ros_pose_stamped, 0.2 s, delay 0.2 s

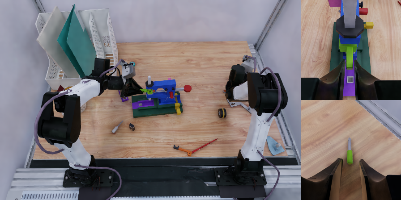R 496 -417 33, 77 -57 -29, -60 -80 0, 26. L 339 94 146, 9 -96 -27, -99 -10 1, 10. Camera -200 51 920, 53 0 -85, -1 -100 -1
right_pose: {position: {x: 0.4960, y: -0.4173, z: 0.0330}, orientation: {x: 0.763, y: -0.254, z: 0.565, w: 0.186}}
right_gripper: {position: 0.0258}
left_pose: {position: {x: 0.3388, y: 0.0942, z: 0.1464}, orientation: {x: 0.594, y: -0.531, z: 0.445, w: 0.409}}
left_gripper: {position: 0.0098}

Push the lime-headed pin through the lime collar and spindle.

right_pose: {position: {x: 0.5011, y: -0.4203, z: 0.0180}, orientation: {x: 0.770, y: -0.249, z: 0.559, w: 0.180}}
left_pose: {position: {x: 0.3386, y: 0.0940, z: 0.1466}, orientation: {x: 0.593, y: -0.532, z: 0.445, w: 0.409}}
left_gripper: {position: 0.0000}
